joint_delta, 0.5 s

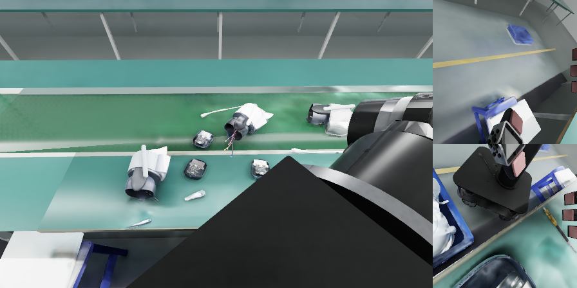R joints 55 -55 -93 -45 -4 -83 46, 50 -471 41, 12 98 -13, 79 -17 -58, 105, tips -34 88 164, 34 200 219, 28 224 193, 34 243 161. L joints 78 70 120 112 59 -75 136, 462 514 226, 74 -14 -65, -16 -99 4, 117, tips -33 -92 163, 54 -218 212, 49 -244 186, 46 -262 154. Torso joints 12. Base. Head -40 52. Camera 97 -42 908, 48 -40 -78, -64 -77 1

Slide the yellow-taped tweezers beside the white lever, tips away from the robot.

R493490509523512484493499t500500500i500500500m500500500r500500500 L500500500500500500500501t500500501i501500500m500500500 B500500500 E500501
